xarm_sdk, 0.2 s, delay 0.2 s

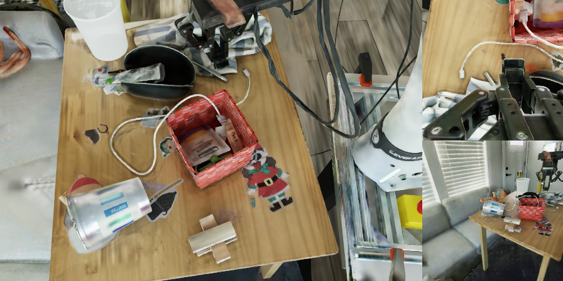R 428 -29 145, -6 8 -100, 89 46 -1, 22. Camera 414 391 625, 3 -45 -89, -100 -6 0
arm.set_servo_cartesian([428.2, -29.0, 144.9, -179.2, -5.5, 117.6])
arm.set_gripper_position(218)

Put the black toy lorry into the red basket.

arm.set_servo_cartesian([441.7, 39.6, 144.9, -180.1, -12.4, 119.5])
arm.set_gripper_position(0)
